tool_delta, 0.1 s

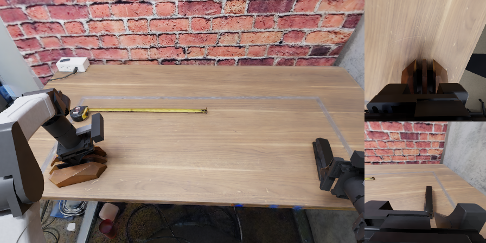R 414 545 310, 19 31 93, 98 -1 -20, 59. L -355 588 390, 17 98 5, 27 0 -96, 20. Camera 624, -1 72 69, 100 2 0

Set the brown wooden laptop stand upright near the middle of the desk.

R550486477512493491499 L500500500500500500499
